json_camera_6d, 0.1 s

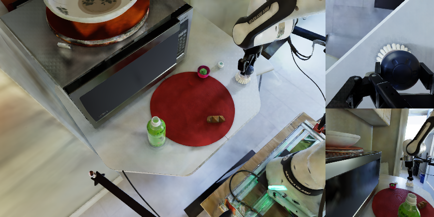R 378 -175 935, 14 59 80, -72 62 -33, 59. Camera 826, 0 -45 -89
{"arm": {"position": [0.378, -0.175, 0.935], "rotation": [0.683, 0.523, -0.510, -0.716, 0.617, -0.326], "gripper": 0.059}}

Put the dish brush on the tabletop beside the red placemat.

{"arm": {"position": [0.381, -0.179, 0.941], "rotation": [0.692, 0.526, -0.495, -0.708, 0.631, -0.318], "gripper": 0.019}}
